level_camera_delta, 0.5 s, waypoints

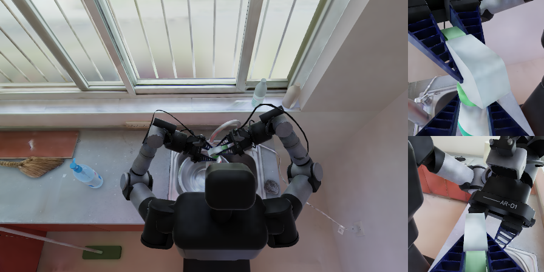R 37 955 415, -91 30 -29, -31 -4 95, 24. L 33 1013 416, 90 38 -20, -22 3 -97, 35. Camera 1575, -2 89 45, 100 2 0

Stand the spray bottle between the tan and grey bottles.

R500500499500500500476 L501498500500500500516
